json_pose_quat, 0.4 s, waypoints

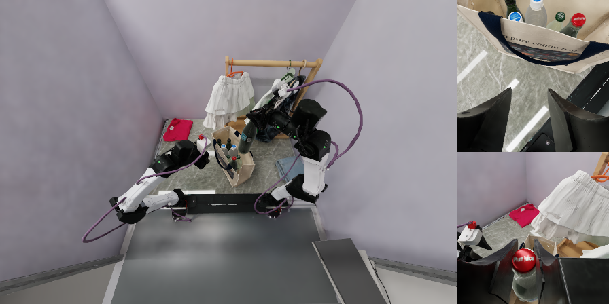R 224 -93 584, 68 74 -1, 74 -68 -1, 25. L 178 119 306, 57 -59 -57, -72 -69 0, 50. Camera -171 11 957, 51 -2 -86, -1 -100 2
{"right": {"position": [0.224, -0.093, 0.584], "rotation": [0.287, -0.654, -0.281, -0.641], "gripper": 0.025}, "left": {"position": [0.178, 0.119, 0.306], "rotation": [0.181, 0.815, -0.350, 0.425], "gripper": 0.050}}

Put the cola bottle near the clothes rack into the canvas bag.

{"right": {"position": [0.244, -0.077, 0.580], "rotation": [0.286, -0.652, -0.281, -0.644], "gripper": 0.000}, "left": {"position": [0.179, 0.119, 0.306]}}
